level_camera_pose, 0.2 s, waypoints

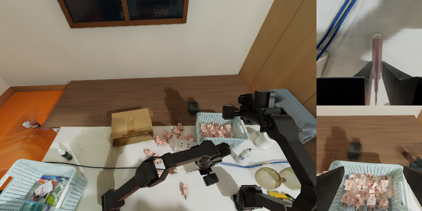R 365 530 432, -3 62 78, 100 2 2, 86. L 202 774 229, 6 100 2, 28 1 -96, 9. Camera 817, -3 75 66, 100 3 0
R591633358497562578600502502086 L550694307506600502528501404009

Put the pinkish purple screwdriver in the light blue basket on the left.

L548685307508600503528501404000
